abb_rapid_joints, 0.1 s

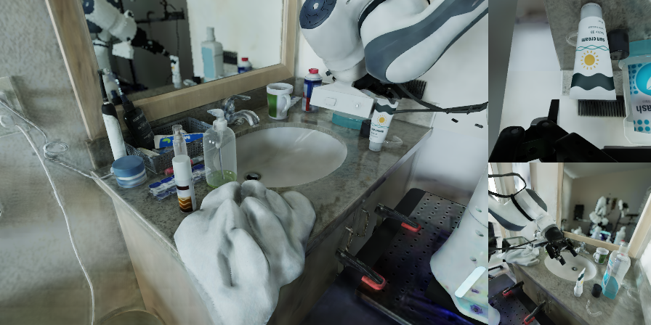R joints -20 -28 18 -164 -55 120 124, 306 -190 166, -7 -79 -60, 100 -7 -3, 87. Camera 60 535 392, 60 -62 -50, -73 -68 -2
MoveAbsJ [-19.6,-28.4,18.0,-164.0,-54.9,120.0,124.1], vmax, fine, tool0;
g_MoveTo 87.5;

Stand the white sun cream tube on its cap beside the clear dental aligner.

MoveAbsJ [-19.6,-28.4,17.9,-163.6,-54.6,119.8,123.5], vmax, fine, tool0;
g_MoveTo 87.2;
